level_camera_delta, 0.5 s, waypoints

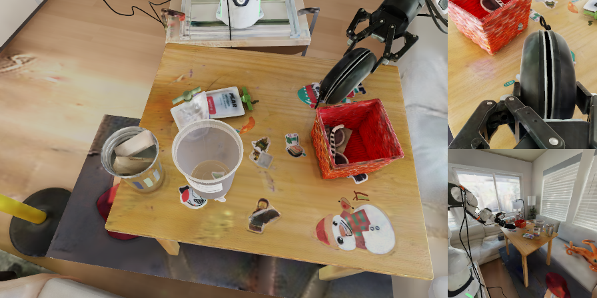R 306 494 477, -54 60 -60, -75 0 67, 66. Camera 557, -1 89 46, 100 1 0

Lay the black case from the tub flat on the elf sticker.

R501518504499496500460
